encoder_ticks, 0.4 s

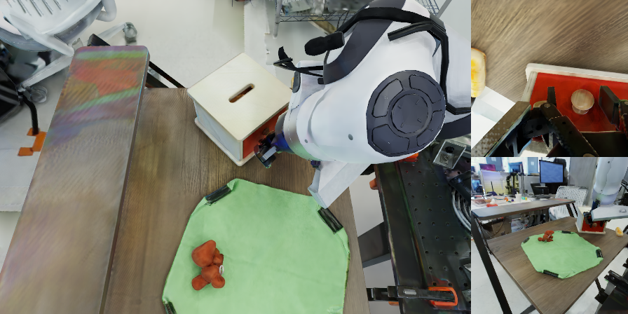R joints -11 30 3 -127 -82 155 108, 553 -114 60, 24 -44 -87, 68 71 -18, 49. Camera 598 189 562, 4 -44 -89, -100 -8 -1
1920,2385,2077,607,1114,3810,3279,49

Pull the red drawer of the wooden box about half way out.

1916,2388,2076,608,1112,3831,3280,48
